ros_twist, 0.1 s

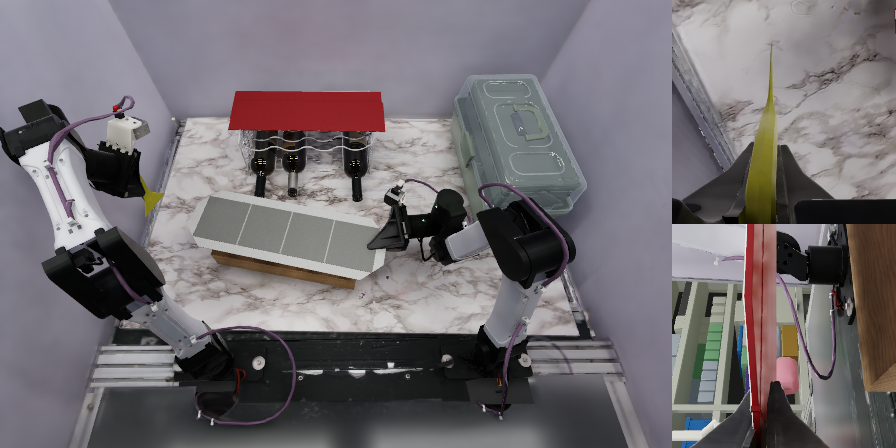R 243 -47 130, -7 100 -1, 6 -1 -100, 3. L 337 472 228, 49 -22 -84, -41 -91 0, 7. Camera -110 43 852, 49 -1 -87, -1 -100 0

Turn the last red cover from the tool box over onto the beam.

right_twist: {linear: {x: -0.001, y: 0.008, z: -0.016}, angular: {x: 0.00, y: 0.00, z: 0.00}}
right_gripper: {position: 0.000}
left_twist: {linear: {x: 0.000, y: 0.000, z: 0.000}, angular: {x: 0.00, y: 0.00, z: 0.00}}
left_gripper: {position: 0.000}
